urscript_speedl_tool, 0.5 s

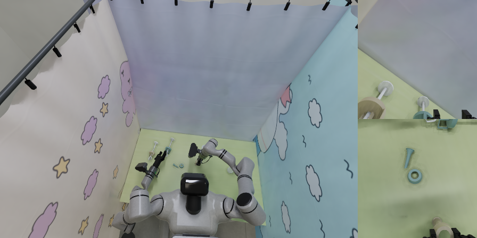R 121 1243 430, -16 99 4, 29 1 96, 29. L -142 1206 485, 37 21 90, 75 -65 -15, 40. Camera 1321, -1 84 55, 100 2 0

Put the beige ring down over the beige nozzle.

speedl(in_tool([0.003, 0.001, 0.045, 0.00, 0.00, 0.00]), a=5) # right
rq_move(182) # right
speedl(in_tool([0.000, 0.000, 0.000, 0.00, 0.00, 0.00]), a=5) # left
rq_move(91) # left
